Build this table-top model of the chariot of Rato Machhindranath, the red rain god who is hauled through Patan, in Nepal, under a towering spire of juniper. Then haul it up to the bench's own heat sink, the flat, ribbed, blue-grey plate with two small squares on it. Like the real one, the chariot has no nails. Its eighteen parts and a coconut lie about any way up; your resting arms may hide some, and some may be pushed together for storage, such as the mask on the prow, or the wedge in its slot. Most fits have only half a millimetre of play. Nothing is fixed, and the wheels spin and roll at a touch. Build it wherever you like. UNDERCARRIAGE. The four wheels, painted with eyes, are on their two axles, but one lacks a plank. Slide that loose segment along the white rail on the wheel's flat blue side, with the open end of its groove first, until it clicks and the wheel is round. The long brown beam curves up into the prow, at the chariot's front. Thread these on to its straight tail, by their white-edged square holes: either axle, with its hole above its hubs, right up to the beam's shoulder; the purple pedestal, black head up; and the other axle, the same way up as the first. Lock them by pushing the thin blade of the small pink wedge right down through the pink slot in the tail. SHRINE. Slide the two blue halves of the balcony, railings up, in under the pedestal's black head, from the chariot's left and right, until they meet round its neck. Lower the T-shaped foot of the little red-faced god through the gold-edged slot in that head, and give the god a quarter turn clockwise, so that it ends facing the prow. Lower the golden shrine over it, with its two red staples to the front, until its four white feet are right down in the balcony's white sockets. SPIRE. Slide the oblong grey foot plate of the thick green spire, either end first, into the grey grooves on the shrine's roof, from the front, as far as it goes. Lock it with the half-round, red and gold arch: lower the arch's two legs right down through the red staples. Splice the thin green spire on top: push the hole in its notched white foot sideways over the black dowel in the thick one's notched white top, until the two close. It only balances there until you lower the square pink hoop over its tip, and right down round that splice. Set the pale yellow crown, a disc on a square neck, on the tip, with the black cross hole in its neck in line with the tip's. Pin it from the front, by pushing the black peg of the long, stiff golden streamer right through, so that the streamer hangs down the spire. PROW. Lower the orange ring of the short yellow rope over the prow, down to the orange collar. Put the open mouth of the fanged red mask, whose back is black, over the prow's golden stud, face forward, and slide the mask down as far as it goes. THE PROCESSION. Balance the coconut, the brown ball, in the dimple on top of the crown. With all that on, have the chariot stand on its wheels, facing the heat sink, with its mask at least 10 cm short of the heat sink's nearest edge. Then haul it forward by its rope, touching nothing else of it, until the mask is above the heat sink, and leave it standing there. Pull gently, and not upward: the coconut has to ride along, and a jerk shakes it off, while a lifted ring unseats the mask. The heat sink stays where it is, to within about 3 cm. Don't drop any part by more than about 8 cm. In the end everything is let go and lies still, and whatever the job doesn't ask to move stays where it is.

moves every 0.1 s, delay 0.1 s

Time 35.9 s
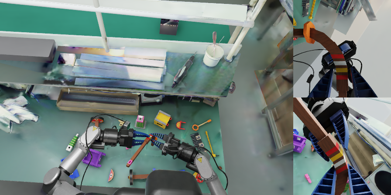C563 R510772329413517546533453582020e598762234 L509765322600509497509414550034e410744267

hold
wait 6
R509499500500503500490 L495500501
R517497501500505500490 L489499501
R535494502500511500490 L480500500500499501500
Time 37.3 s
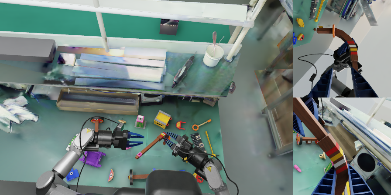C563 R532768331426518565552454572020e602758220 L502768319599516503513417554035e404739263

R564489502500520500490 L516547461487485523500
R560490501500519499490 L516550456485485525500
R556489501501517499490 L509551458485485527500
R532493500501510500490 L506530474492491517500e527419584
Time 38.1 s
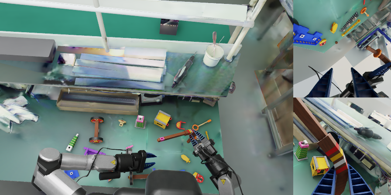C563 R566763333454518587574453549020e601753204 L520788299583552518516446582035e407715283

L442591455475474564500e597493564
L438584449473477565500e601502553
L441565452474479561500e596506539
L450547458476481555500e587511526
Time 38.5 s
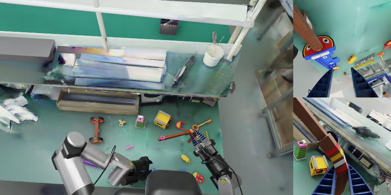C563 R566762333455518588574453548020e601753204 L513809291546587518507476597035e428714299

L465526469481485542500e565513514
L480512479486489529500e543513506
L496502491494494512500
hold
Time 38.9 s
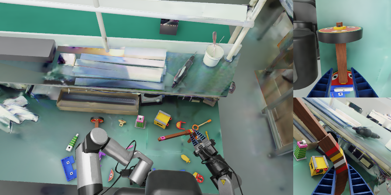C563 R566762333455518588574453548020e601753204 L501819282500600500495500600035e448718306

hold
hold
hold
L501507500500500499514
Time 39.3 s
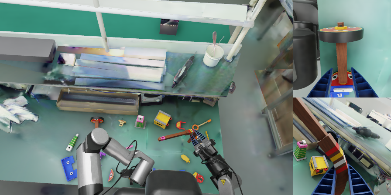C563 R566762333455518588574453548020e601753204 L501819282499600500494500600035e449719305

L501514500500500499514
L500520500499500500508
L500523500e492527490
L499519500e490528489
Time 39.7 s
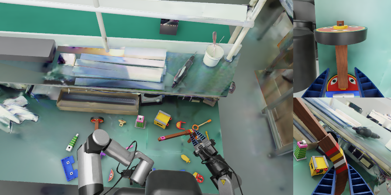C563 R566762333455518588574453548020e601753204 L502825282500600500495500600048e449722304

L499515497
L500507500
L500503500
hold
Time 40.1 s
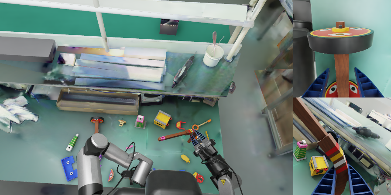C563 R566762333455518588574453548020e601753204 L502829282500600499494501600048e447729302

hold
L500500501500500500462
L500500501500500500462
L500500500500500500474
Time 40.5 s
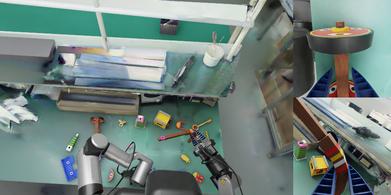C563 R566762333455518588574453548020e601753204 L502829282500600499494501600029e447729302

L500500500500500500488
L500500500500500500488
L500500500500500500488
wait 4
R497503507501498499490 L499493500
R494505515502497498490 L499486500
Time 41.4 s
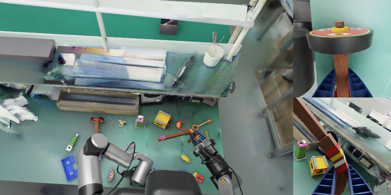C563 R566762334455518587574453548020e601754205 L502829282500600499494501600022e445729302

R488512530503495496490 L491476502502503495490
R482517542504493494490 L483469503504505491490e453485493
R473523545505489492490 L466473504508511483490e417483473
R468527544506486490490 L457480503511516476490
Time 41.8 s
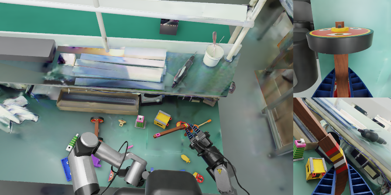C563 R560768345448517584566446552020e602757218 L497820283511599504502496600022e433722298

R465534529507485488490 L447485499513518476490
R462537514508484487490 L450486499514520476490
R464537492506485489490 L454487500515521477490e445460424
R469533480505486491490 L456487503518523478490e464473433
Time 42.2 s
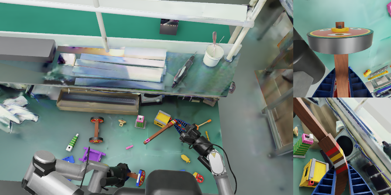C563 R545781353434518573543430556020e600760234 L481812283549586514525471592022e399709274

R479524478503490494490 L458487504520524479490e478487446
R488516482501495496490 L460487503521525480490e488500464
R495507490 L465489502522526482490
R498503496 L470489504522525484490
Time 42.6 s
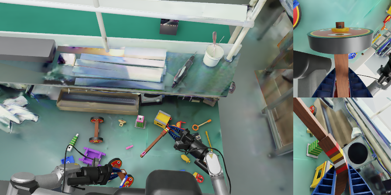C563 R538789346427521565530424558020e597762233 L468806284577563513541437566022e391705256

L479488505522526485490
L483488506523526486490
L488488507524526487490
L490488507524526488490
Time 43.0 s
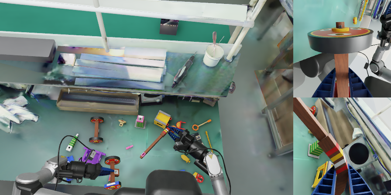C563 R538789345427521565530424558020e597762233 L459801284590543497542412523022e392713257

L494487507525527490490
L497487508526527491490
L501486508526527492490
L503487508526527493490
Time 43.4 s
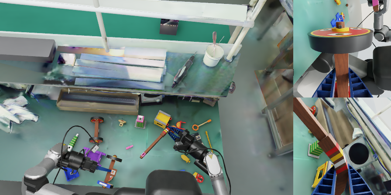C563 R538789345427521565530424558020e597762233 L457796285590535474529408475022e396720263

L507486508527527494490e507499514
L509486508527527495490
L514485508527527496490
L516486507527528498490
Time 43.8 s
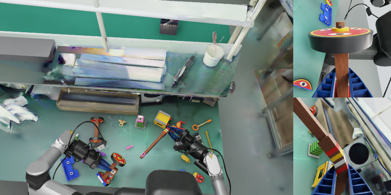C563 R538789345427521565530424558020e597762233 L459791287578544455505424435022e398719269

L519485507528528500490
L521485508528528501490
L525484508528528503490
L528485508528527505490
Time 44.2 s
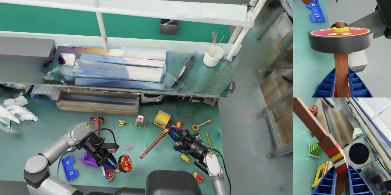C563 R538790345427521565530424558020e597762233 L466787289557564448476453415022e400712275

L533484508528527507490
L536484508528527508490
L543484508526526509490e534484538
L545485507525524511490e547483544
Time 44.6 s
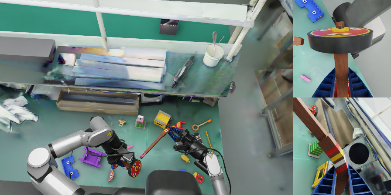C563 R538790345427521565530424558020e597762233 L479782293529588462448481417022e406707284

L536488505519518509490
L527491503513513506490
L513496503506506504490
L506498501502502501490e508491505
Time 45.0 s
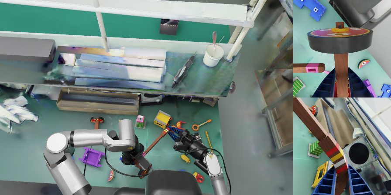C563 R538790345427521565530424558020e597762233 L492778295511597478432491427022e421702297

Le501492500
hold
hold
hold
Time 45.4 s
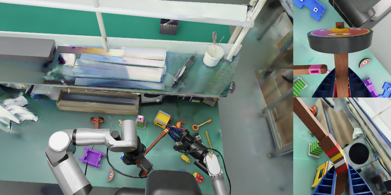C563 R538790345427521565530424558020e597762233 L492778295510597479432491427022e423701298

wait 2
L503498502499500499490
L504497505
L507498509499499499490
L508499509e508487503
L508499508e509484504
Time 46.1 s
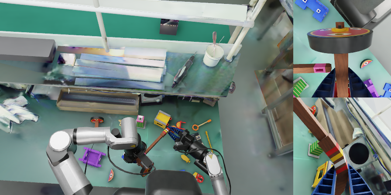C563 R538790345427521565530424558020e597762233 L494777297512597478433491427022e424700299

L506500508
L506501507
L506501507
L505501506e507491502
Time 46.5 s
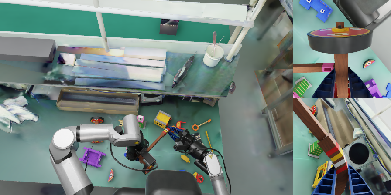C563 R538790345427521565530424558020e597762233 L497777300512597478433491427022e427697300

L504501504e506489501
L502500502
hold
hold
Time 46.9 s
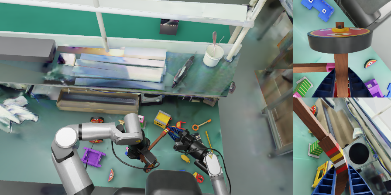C563 R538790345427521565530424558020e597762233 L498777302511597478433491427022e429695301

hold
L504501504
L508501508
L514502515
L519503520
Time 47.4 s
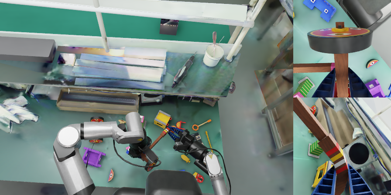C563 R538790345427521565530424558020e597762233 L500777304511597478433491427022e432695302

L522503522e527498508
L522503522e528496507
L522503524
L522503523
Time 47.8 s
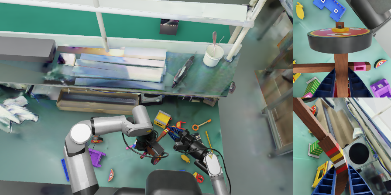C563 R538790345427521565530424558020e597762233 L509779313512597478432491427022e442695306

L522503522
L522502522
L523502522
L523502522e534500500
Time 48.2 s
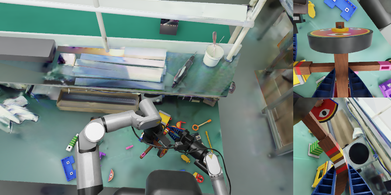C563 R538790345427521565530424558020e597762233 L517780323511597478432491427022e454698308

L521502520e533499498
L519502520
L512501513
L506501507
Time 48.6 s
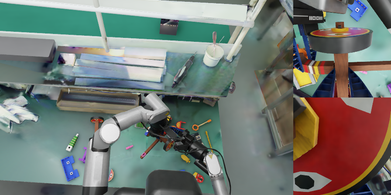C563 R538790345427521565530424558020e597762233 L525781330511597478432491427022e466699307

L502500503
L502500502e501495499
Le500494500
hold
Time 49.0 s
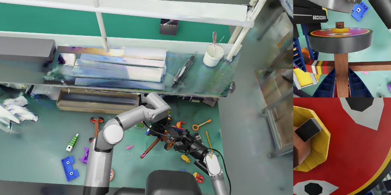C563 R538790346427521565530424557020e597762233 L526781331511597477433490427022e469699307

hold
hold
L501499501501500499514
L501499501501500499514
